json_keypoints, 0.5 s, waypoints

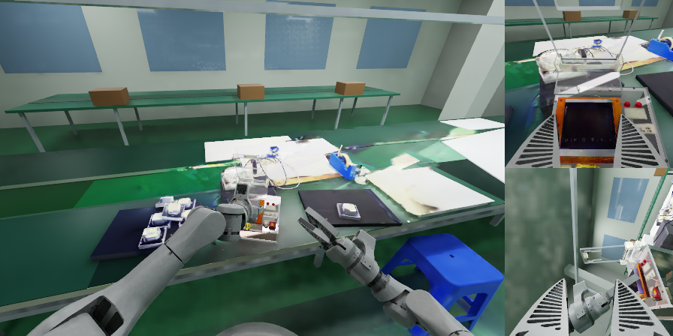R 385 -151 212, 62 70 36, 46 5 -89, 83. L 530 44 128, 82 -11 -57, -14 -99 -1, 104. Base. Camera -117 26 685, 87 0 -50, 0 -100 1
{"right": {"points": [310.8, -235.0, 169.4, 361.3, -153.1, 257.7, 408.4, -148.3, 166.3]}, "left": {"points": [432.6, 57.7, 196.3, 521.5, -17.4, 127.7, 539.3, 105.3, 128.5]}, "base": [0.0, 0.0, 0.000]}

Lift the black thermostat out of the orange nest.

{"right": {"points": [310.8, -235.1, 169.2, 361.0, -153.2, 258.2, 408.9, -148.4, 165.2]}, "left": {"points": [432.7, 57.4, 197.0, 522.7, -10.5, 128.5, 538.3, 97.8, 129.2]}, "base": [0.0, -0.1, 0.000]}
